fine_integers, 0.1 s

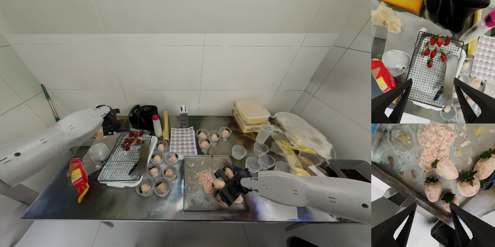R 407 -146 95, 12 11 -99, 63 -78 0, 72. L 681 450 269, 41 11 -91, 26 -97 0, 89. Base. Camera 151 61 780, 77 1 -64, 1 -100 0
40687,-14623,9527,-28965,-10251,-2377,7233,68089,44991,26927,-29885,-3925,-6667,8950,0,0,0

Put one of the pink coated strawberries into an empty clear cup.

41217,-14694,9349,-28911,-10367,-2565,7318,68083,45002,26929,-29881,-3912,-6660,8950,0,4,0
